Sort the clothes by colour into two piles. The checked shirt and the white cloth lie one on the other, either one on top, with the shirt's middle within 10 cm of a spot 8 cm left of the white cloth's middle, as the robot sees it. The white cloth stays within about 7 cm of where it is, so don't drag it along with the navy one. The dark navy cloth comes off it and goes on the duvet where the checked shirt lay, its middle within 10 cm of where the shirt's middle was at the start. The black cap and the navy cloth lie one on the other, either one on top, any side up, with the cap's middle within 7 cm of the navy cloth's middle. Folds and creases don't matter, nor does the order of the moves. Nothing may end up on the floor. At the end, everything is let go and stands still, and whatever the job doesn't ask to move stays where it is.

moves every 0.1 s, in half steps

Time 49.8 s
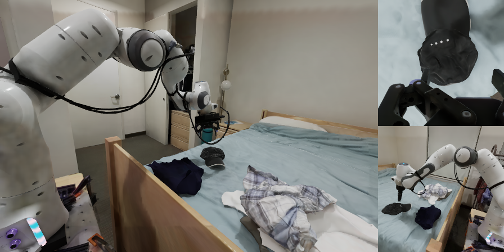C515 R538580481524595519403523508088e455477379

R538506544503480501500
R535502537503482501500
R529500535503482501500
R528500531503484501500
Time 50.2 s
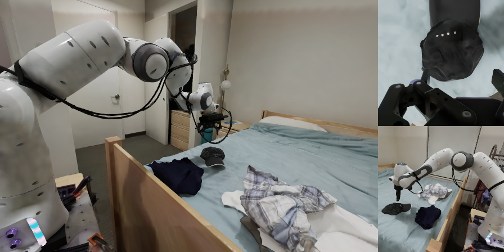C515 R541580485523595520403524499088e458483381

R526500528503486501500
R525502526503488501500
R525502526503488501500
R523500527503488501500
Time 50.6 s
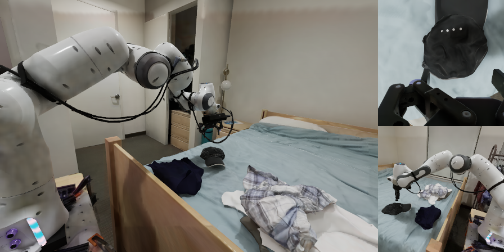C515 R543581487522595520403524492088e459487382

R519500522503492501500
R515500517504496503500
R510500513
R508498512
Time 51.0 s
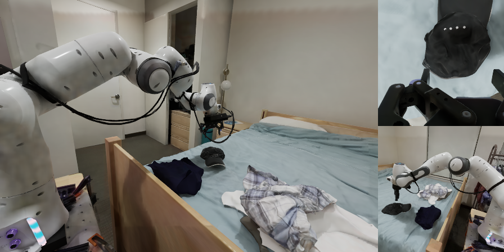C515 R545581488521595521403524490088e460490383

R505496511
R505496511
R504498509
R504500505
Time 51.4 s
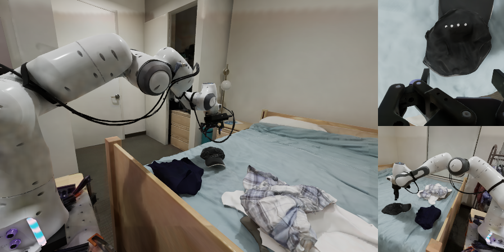C515 R545580489521595522403523490088e460491384

hold
hold
hold
hold
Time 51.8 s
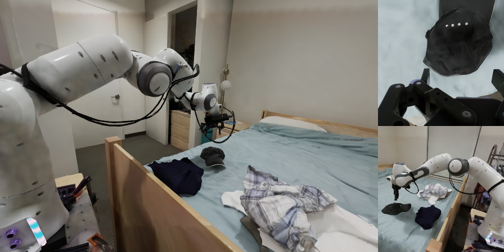C515 R546581490520595522403523490088e460493384

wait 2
R503528501505498502500
R506558504509498505500
R512584507514498507500
R521598512519498507500
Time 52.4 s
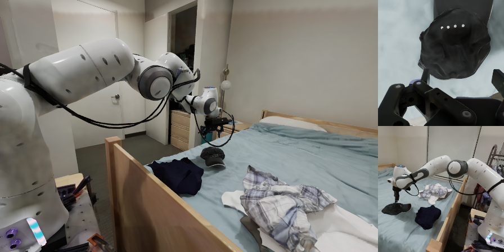C515 R545588490517596524403520489088e461496384

R526602514520498506500
R527592516520498506500
R525578517520500504500
R525562519519500502500
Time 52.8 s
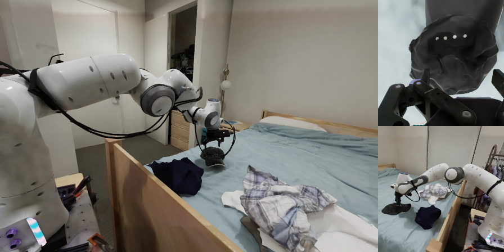C515 R547603490512595530402516489088e464508384

R522548518516500501500
R519528518513500500500
R518522516511502499500
R519518513510502498500
